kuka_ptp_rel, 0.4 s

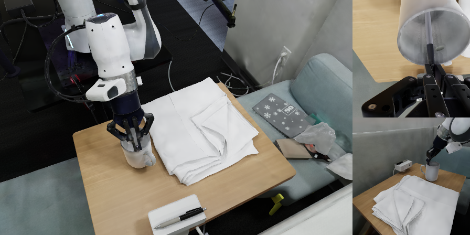R joints -4 28 6 -147 19 207 -6, 529 -42 141, 47 -10 -88, 26 97 3, 11. Camera 882 -125 717, -52 32 -79, 52 85 0

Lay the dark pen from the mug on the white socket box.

PTP_REL {A1 8.54, A2 -14.46, A3 -6.55, A4 -3.57, A5 9.64, A6 -10.55, A7 -7.01}
GRIP(0.0)
